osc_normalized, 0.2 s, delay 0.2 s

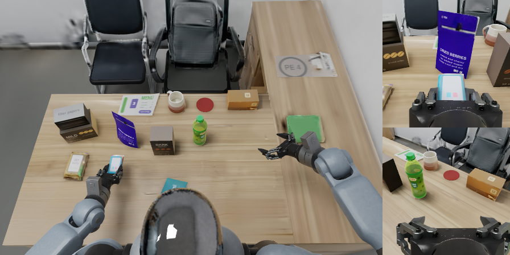R 456 -315 215, 59 46 -66, 61 -79 0, 103. L 404 312 111, 81 -5 -58, -6 -100 0, 49. Camera -41 -21 1197, 50 1 -87, 0 -100 -1

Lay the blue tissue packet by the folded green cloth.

[0.000, 0.000, 0.000, 0.000, 0.000, 0.000, -0.99, 0.000, -0.342, -0.004, -0.008, -0.001, -0.181, 0.89]
